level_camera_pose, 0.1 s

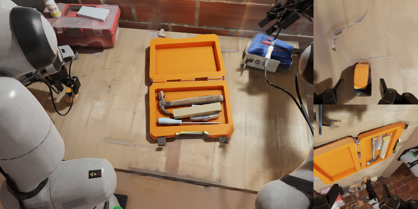R 336 668 717, -77 58 -27, 1 -41 -91, 79. L -440 857 618, 0 100 0, 96 0 -26, 67. Camera 915, -7 85 53, 100 8 0
R584667429423558473501459409079 L390714405500600500596500474067

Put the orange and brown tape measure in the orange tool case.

R584667429423558473501459409080 L390718404500600500596500474067
